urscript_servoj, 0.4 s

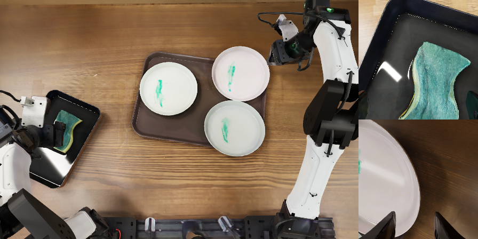R joints -9 137 122 -70 -18 -21, 486 -267 80, 12 29 -95, 24 -94 -26, 34. L joints 37 82 43 -24 19 40, 284 399 87, 55 0 -84, -8 -100 -5, 84. Camera 29 29 904, 31 0 -95, -1 -100 0
servoj([-0.1520, 2.3907, 2.1234, -1.2244, -0.3059, -0.3659]) # right
rq_move(162) # right
servoj([0.6535, 1.4383, 0.7496, -0.4205, 0.3268, 0.6898]) # left
rq_move(26) # left

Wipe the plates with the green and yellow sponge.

servoj([-0.1470, 2.4465, 2.1215, -1.1937, -0.3207, -0.3602]) # right
rq_move(165) # right
servoj([0.5971, 1.5380, 0.6594, -0.2595, 0.2953, 0.6141]) # left
rq_move(28) # left
